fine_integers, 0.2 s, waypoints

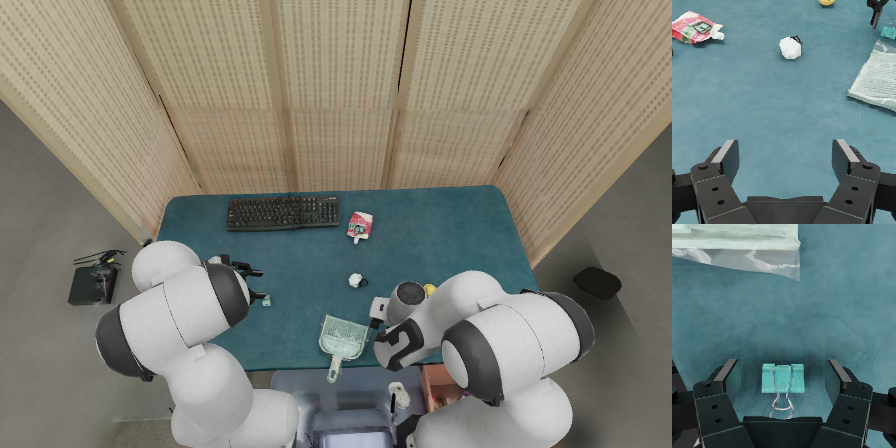R 291 -130 29, 1 -1 -100, 97 -25 1, 58. L 396 297 133, 25 -78 -58, -95 -31 0, 65. Camera -89 45 1193, 57 2 -82, 5 -100 1
29127,-12976,2874,24814,19130,2,5824,39592,29696,13278,19334,-14119,10011,6498

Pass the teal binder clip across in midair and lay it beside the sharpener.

29163,-12872,2361,24865,19148,-67,5821,39329,29876,13819,19452,-14115,9794,6521
